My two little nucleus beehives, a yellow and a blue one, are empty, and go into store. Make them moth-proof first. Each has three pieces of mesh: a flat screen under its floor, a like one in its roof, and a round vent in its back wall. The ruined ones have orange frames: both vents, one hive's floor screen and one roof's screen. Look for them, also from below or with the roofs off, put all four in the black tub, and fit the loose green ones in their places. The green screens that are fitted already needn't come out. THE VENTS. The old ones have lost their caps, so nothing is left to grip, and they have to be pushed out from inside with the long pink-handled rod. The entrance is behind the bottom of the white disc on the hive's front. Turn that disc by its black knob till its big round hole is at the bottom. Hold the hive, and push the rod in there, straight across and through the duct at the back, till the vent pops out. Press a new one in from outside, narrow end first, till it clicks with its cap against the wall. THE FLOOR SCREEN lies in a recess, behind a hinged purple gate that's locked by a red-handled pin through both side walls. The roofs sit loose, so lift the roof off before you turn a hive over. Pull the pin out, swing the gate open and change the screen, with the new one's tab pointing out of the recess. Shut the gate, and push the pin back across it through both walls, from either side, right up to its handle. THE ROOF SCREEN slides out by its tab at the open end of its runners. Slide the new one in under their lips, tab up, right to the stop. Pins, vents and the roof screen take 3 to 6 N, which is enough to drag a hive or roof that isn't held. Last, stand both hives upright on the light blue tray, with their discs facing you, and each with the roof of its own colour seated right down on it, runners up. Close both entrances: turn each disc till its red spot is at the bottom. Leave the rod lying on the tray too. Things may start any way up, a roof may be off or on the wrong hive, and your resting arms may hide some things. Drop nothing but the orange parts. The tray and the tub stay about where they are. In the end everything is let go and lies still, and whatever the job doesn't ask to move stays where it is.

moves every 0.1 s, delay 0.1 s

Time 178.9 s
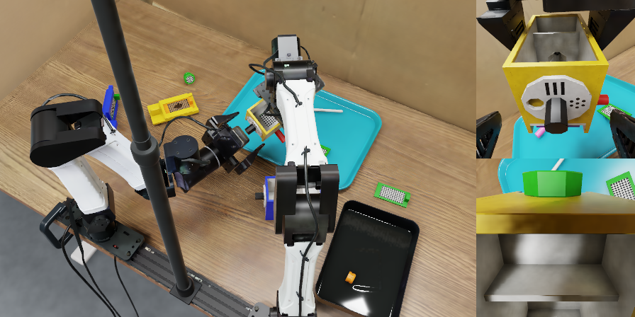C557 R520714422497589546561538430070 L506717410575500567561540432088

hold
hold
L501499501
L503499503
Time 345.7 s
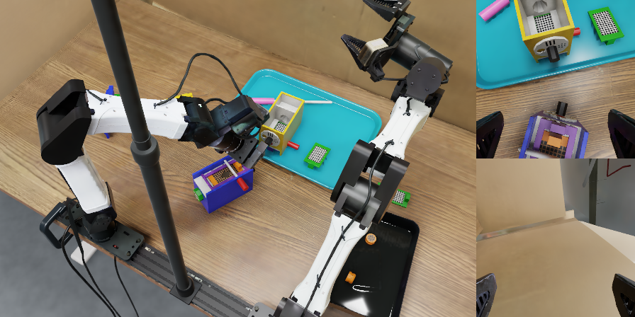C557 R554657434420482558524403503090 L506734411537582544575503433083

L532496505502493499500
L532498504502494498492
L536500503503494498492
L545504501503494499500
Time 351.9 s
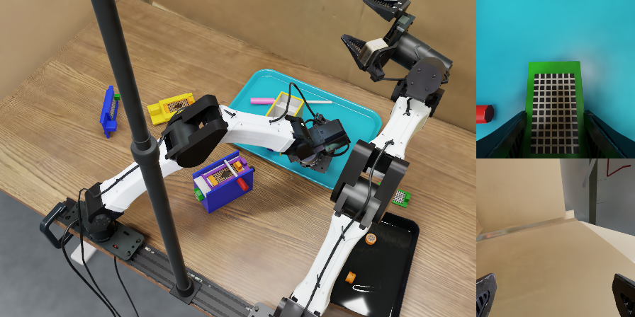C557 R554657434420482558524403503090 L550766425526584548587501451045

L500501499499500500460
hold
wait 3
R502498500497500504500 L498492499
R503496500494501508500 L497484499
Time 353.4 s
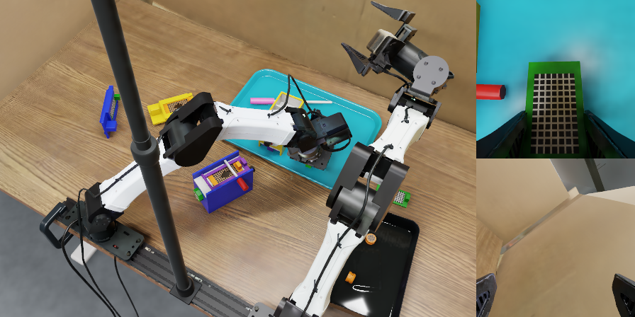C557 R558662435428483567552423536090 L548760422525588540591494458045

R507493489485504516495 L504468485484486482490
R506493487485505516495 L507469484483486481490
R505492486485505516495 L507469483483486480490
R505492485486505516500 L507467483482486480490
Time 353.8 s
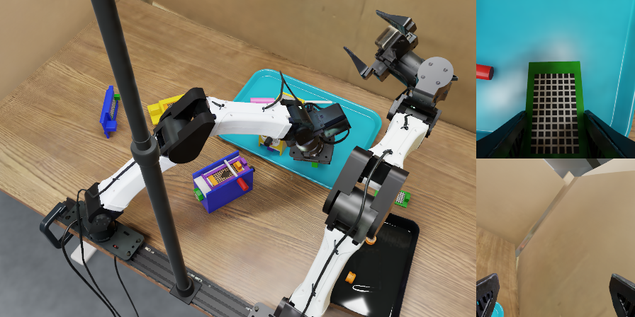C557 R560666434433485572565441548085 L550756419532589531593477471045

R505493485486505516500 L504466482482486482490
R505496485486505517500 L504466482482486482490
R505498484486505517500 L504467482482486482490
R505498484486504517500 L503467481481487482490
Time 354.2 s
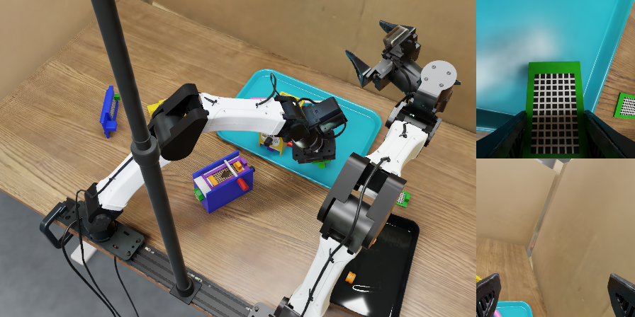C557 R561669430439487578577468555083 L553751414544587520590457492045

R505499484486505517494 L503468481481487482490
R504500483485505518494 L502468481481487483490
R503500483486505518500 L503468476481488484490
R503500482487505517500 L504468471480489484490
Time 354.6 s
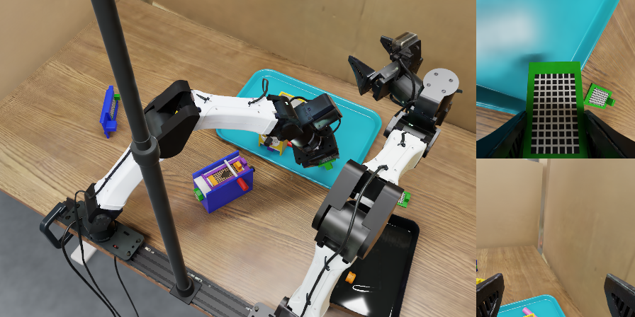C557 R562672427444491582583492556078 L555747410554583513583445510045

R504502482487505518500 L503468473480489483490
R504503482486505518500 L502468475480488484490
R503504482486505519495 L503470479481489485490
R502503482487505518495 L505472482483490486490
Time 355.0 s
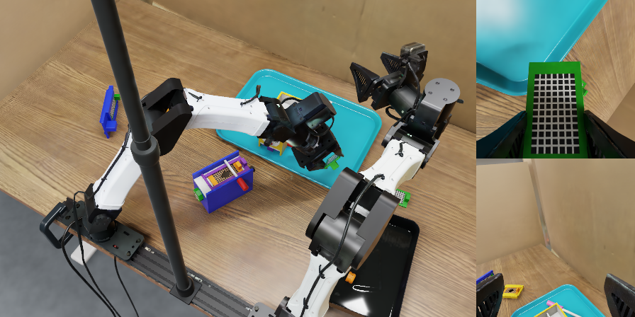C557 R563677422450496586584523550075 L557742406566575507569436533045

R502504481487505519495 L505474485488494489490
R503505481487505519500 L503475486492497491490
R503506481487505519500 L501476487496499493490
R502506481488506519500 L499479488498500495490
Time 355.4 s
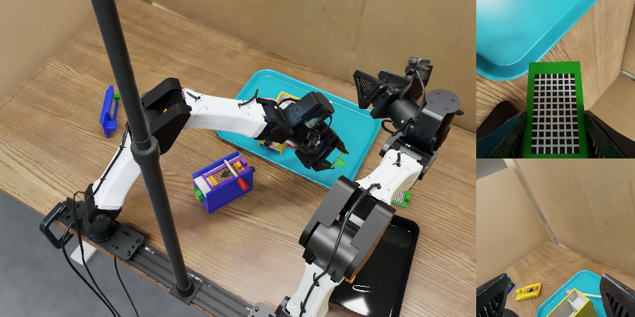C557 R564681418454500589579546541071 L560740405571570505562434543045

R501505481488506519500 L498480488499501496490
R502506481488506519500 L498480488500502496490
R502506481488506519494 L498480488500502496490
R502507481488506519494 L498480488500502496490
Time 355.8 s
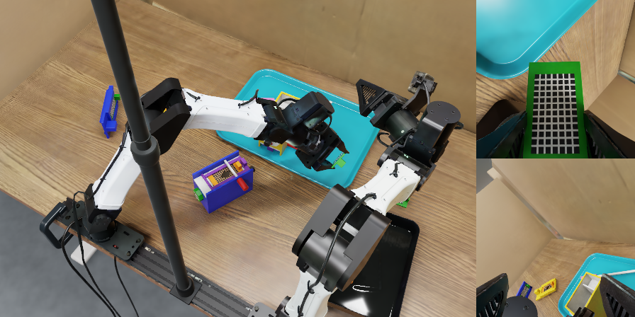C557 R565687413459506591566570525068 L559740405571570505561434544045

R501508481489505519500 L499481489500502496490
R501508481489505519500 L500487492500502497490
R501509480489506520500 L500496496
R500509480489506520500 L499503499
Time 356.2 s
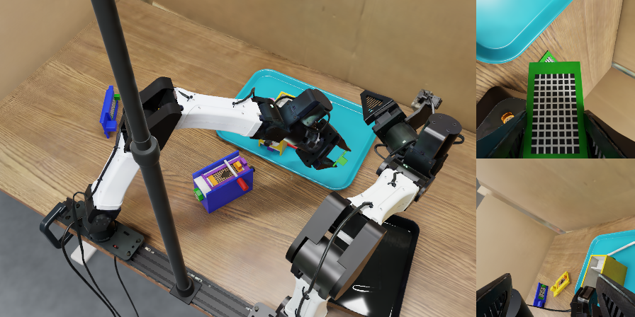C557 R565692409463510592552585511065 L560734403574567504559432543045

R500509479489506520495 L499505500
R499510479489506520495 L499503500
R497510478490504520495 L500502501
R494509478491503520500
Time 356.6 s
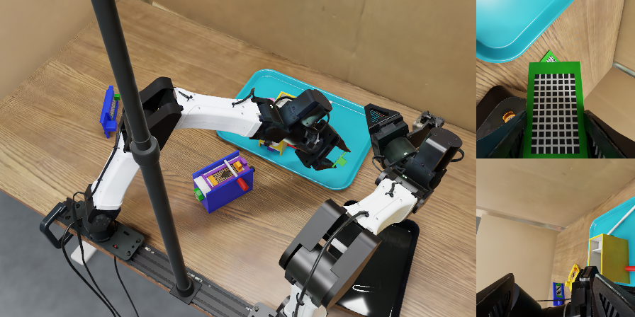C557 R566698402467517593527596492059 L559734402574567504559432543045

R494510477491503520500
R493510477491503521500
R494510477491503520500
R494511477491504520500
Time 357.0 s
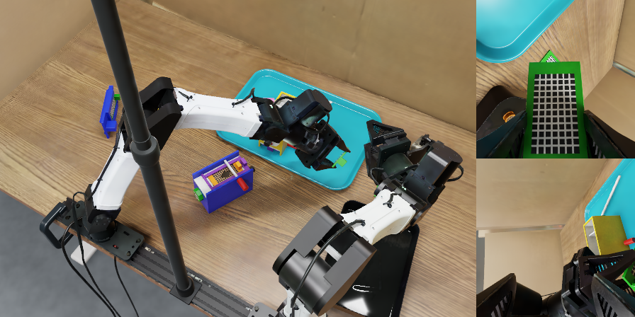C557 R566704397468522592506598479058 L559734402574567504559432543045

R494512476492504520495
R494513476492504520495
R494513476492504520500
R493513476493504520500
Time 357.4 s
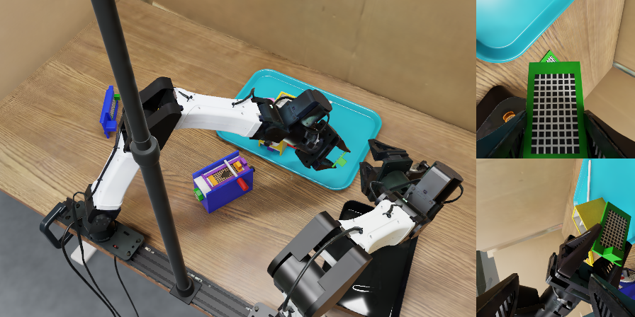C557 R565711390470527591480592466054 L559734402574567504559432543045

R493513475494504520500
R492514475494504520500
R492517476494504520500
R492518479494504519500
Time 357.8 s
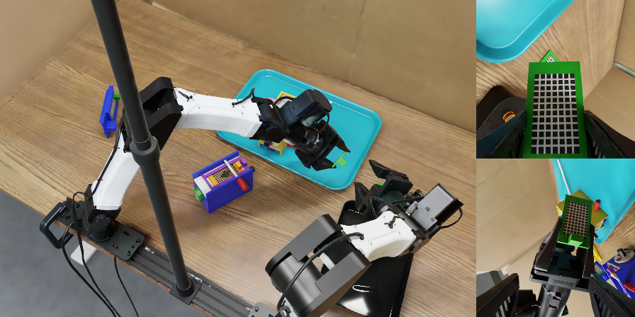C557 R565719382470532590456579457054 L559734402574567504559432543045

R494509486497502513500
R493509496498501508500
R492511503499499505500
R491515505498499506500
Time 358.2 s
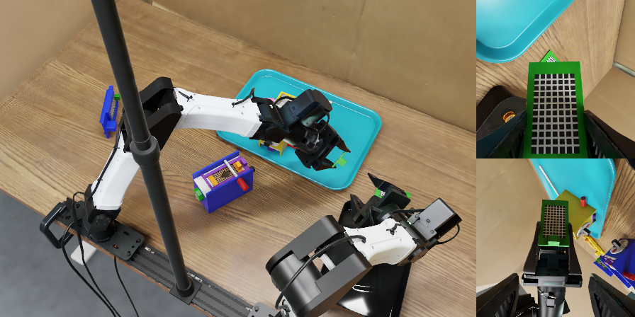C557 R564724378470534589444569455054 L559734402574567504559432543045

R492512504498499505500
R493506507499499503500
R494500509501499501500
R494499510
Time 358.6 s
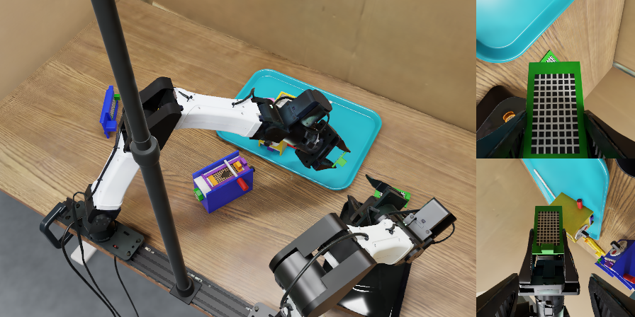C557 R563726381470535589442567454054 L559734402574567504559432543045

R494500509501498503500
R495500508502498502500
R497500507502499502500
R499498506502499501500
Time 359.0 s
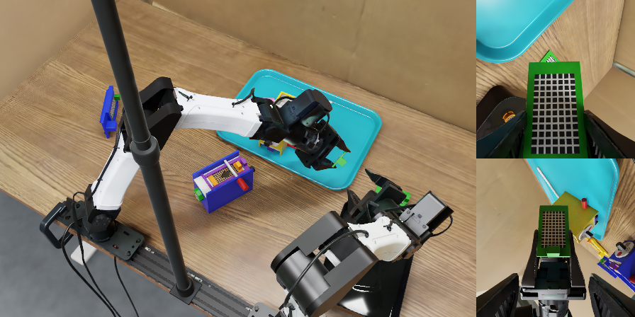C557 R564726383470533589442568455054 L559734402574567504559432543045

R497500504
R497500503
R496499502
R496499502
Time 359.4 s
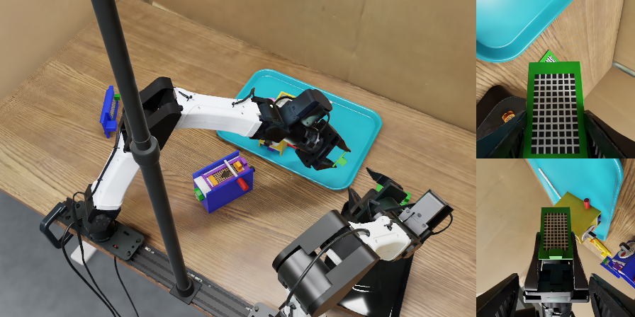C557 R564726384470533589440566455054 L559734402574567504559432543045

R496498502502498499500
R496498502502498499500
R496500501
R496500500
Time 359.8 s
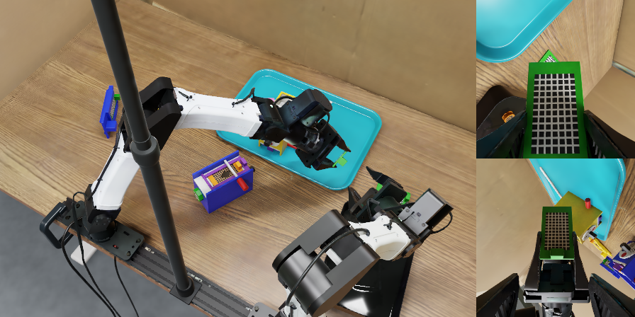C557 R564726384470533590441567456054 L559734402574567504559432543045

R497500500
R498500500
hold
hold
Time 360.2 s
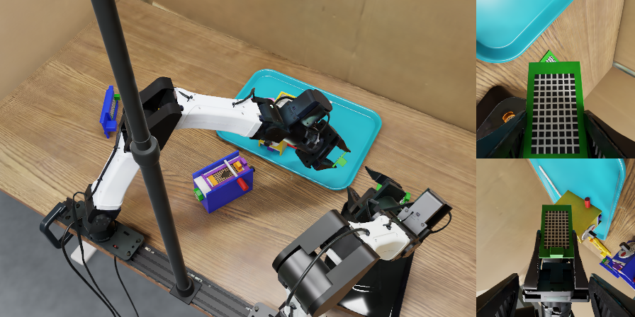C557 R563726384470532590441567455054 L559734402574567504559432543045

hold
hold
hold
R498501502
